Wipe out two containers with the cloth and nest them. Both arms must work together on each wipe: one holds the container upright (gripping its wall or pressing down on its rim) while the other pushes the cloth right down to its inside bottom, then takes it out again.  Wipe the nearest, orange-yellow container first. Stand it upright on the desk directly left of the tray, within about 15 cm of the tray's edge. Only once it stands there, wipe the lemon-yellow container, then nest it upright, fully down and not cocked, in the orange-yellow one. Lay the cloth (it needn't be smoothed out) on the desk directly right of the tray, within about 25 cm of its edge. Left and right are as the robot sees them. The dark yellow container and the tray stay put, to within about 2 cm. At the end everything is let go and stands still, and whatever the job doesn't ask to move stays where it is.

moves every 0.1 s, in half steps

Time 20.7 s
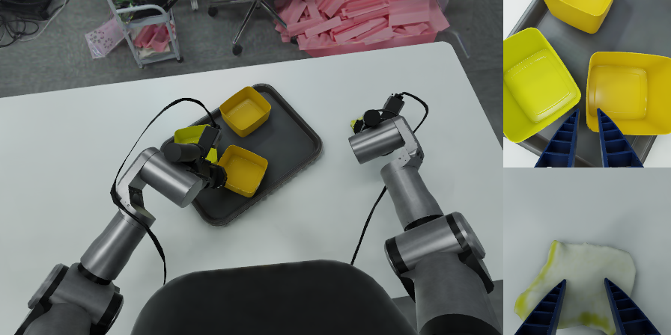C568 R593719369530580552587500450051e577637271 L478708333523588541593492465023e429650249

R497514494 L500510502
R497516492 L500510502498500502500
R495516491 L502512502
R495518491 L504510502
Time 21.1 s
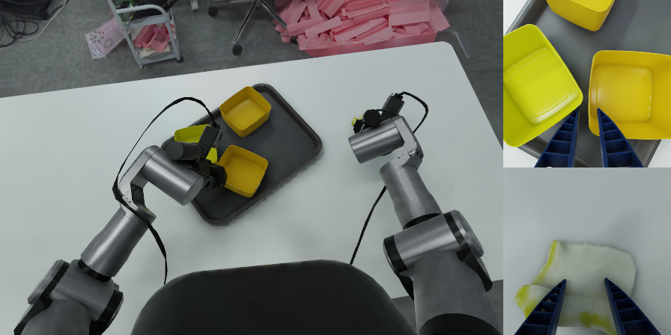C568 R593719369530580552587500450051e576637271 L478710334522589539593492465023e429649251

R495518491 L504510502498500500500
R495518489 L502510502
R495518489 L504504502
R496516487 Le495494507
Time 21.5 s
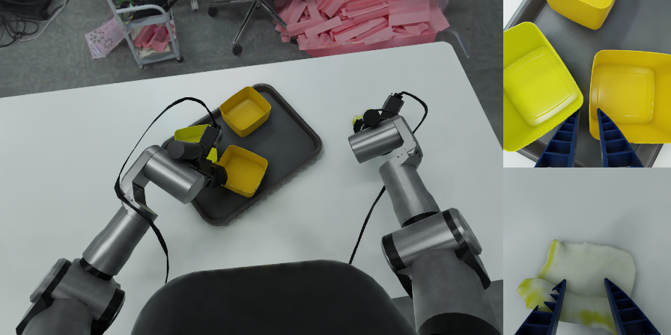C568 R593720370530580553587500450051e575636272 L478712334523589539593492465023e430649251

R496516487 Le493494507
R496516487
R496516487
R496514487
R496514487
R496516487
R496516487
R496514487
R496514487
R496514487
R496514487
R496514487
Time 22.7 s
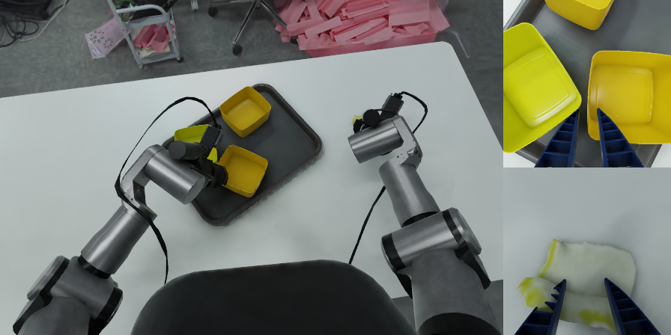C568 R593720370530580553587500450051e575636272 L479712334523589539593492465023e429648252

R496516487496500501494 L500500500500500502494
R496516487496500501494 L500500500500500502494
R496514487498500502488 L500500500500500500489
R496514487498500502488 L500500498500500500490
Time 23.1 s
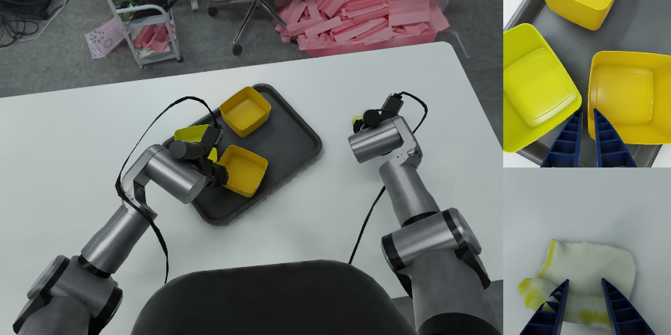C568 R593720369529580553587500451041e575636272 L478712334522589539593492465012e429648252

R496514487498500502488 L500500498500500500492
R497512490498502502488 L500500500500500500495
R499510490498502500488 L500502500500500500495
R499510492498500500494
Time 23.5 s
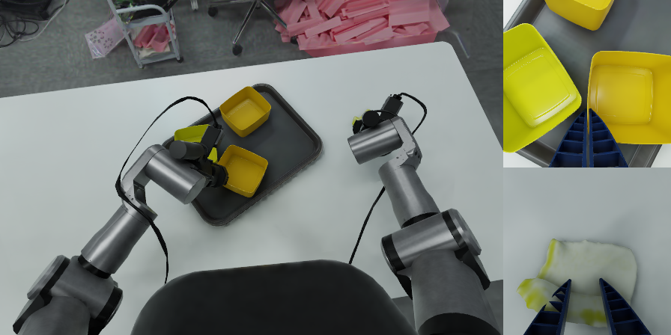C568 R593720369529580553587501450038e575637272 L479712334522589539593492465002e429648252

R499510492496500499494
R499510492496500501494
R499510490498500502504 L500500500500500500504
R499510490
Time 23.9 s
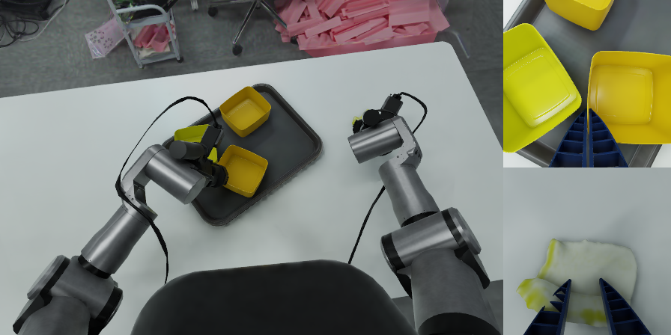C568 R592721369529580552587500451038e575636272 L479712334522589539593492465002e429648252

R499510490
R499510492
R499510492
R499510492
R499510490
R499508490
R499508492
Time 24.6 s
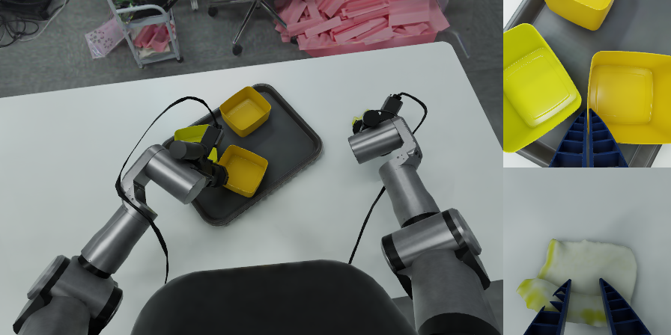C568 R592721369529580552587500451038e575636272 L479712334522589539593492465002e429648252

R499510492
R499510492
R499510492
R499508492
R499508492
R499510492
R499504492
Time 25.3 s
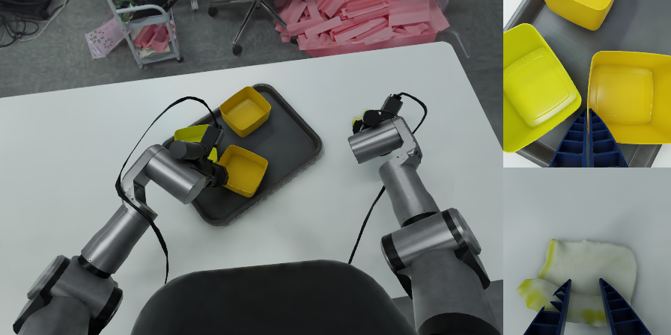C568 R592721369529580552587500451038e575636272 L479712334522589539593492465002e429648252

R499498492
R501496492
R503496494
R501486496
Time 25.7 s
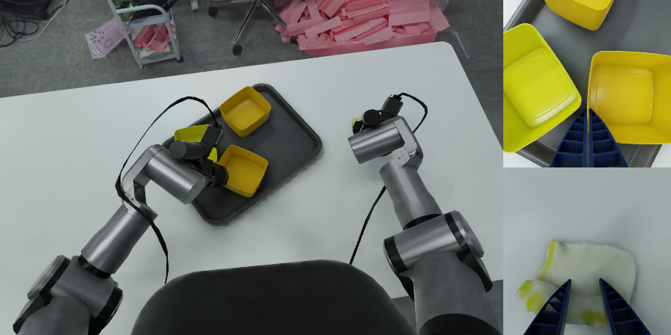C568 R592720368529581551587500451038e577637271 L479712334522589539593492465002e429648252

R500476498
R498468500
R498464502
R500466502
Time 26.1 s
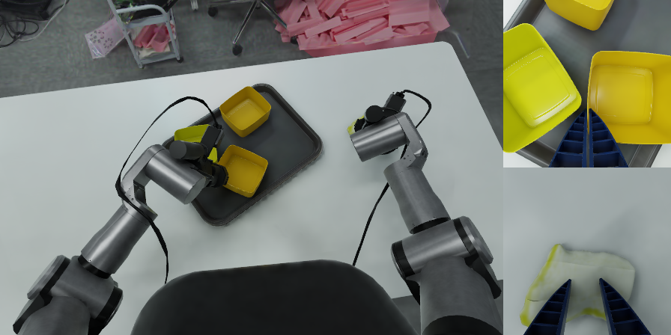C568 R592715367529581550587500450037e580637269 L479712334522589539593492465002e429648252

R499470504
R500470502
R498466502
R500464502
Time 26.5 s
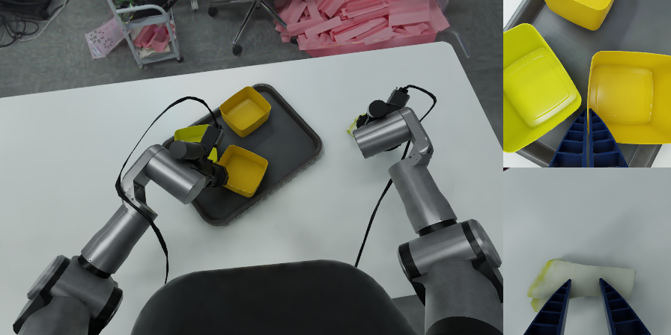C568 R592709366529581550587500450037e582637268 L479712334522589539593492465002e429648252

R499464504
R500466502
R500470502
R498470502
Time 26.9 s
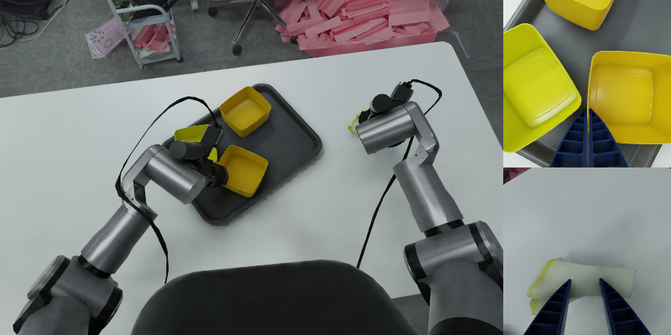C568 R591704366529581550587500450037e585636267 L479712334522589539593492465002e429648252

R500466502
R500464502
R500464502
R498466502
